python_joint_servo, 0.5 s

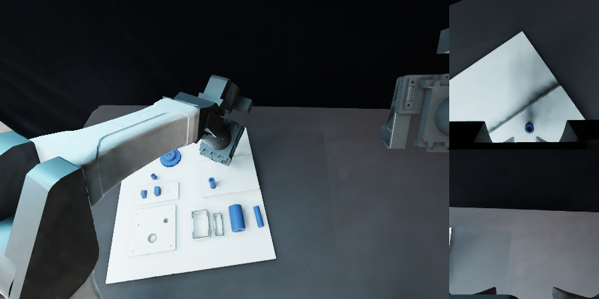R joints 0 73 72 -41 0 0, 342 -253 233, 74 -1 -67, -1 -100 0, 73. L joints -24 114 84 -37 -2 0, 393 86 56, 38 -13 -92, -39 -92 -3, 28. Camera 90 9 561, 56 12 -82, 7 -99 -9
right.servo_j([-0.005, 1.279, 1.258, -0.716, 0.005, -0.002])
right.gripper.move(0.073)
left.servo_j([-0.411, 1.985, 1.473, -0.649, -0.039, 0.000])
left.gripper.move(0.028)

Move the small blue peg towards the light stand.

left.servo_j([-0.411, 1.977, 1.484, -0.657, -0.006, 0.006])
